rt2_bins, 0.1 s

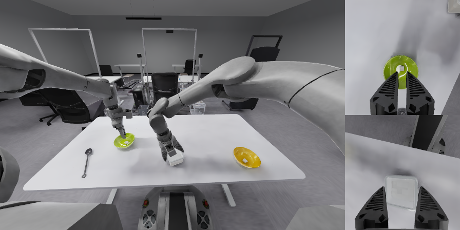R 275 18 42, 10 -26 -96, -35 89 -28, 118. L 402 391 92, 0 0 -100, -93 -36 0, 28. Base. Camera -114 27 616, 84 1 -55, 1 -100 0

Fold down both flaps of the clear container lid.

0 128 128 128 128 128 128 18 128 128 128 128 128 128 195 128 128 128
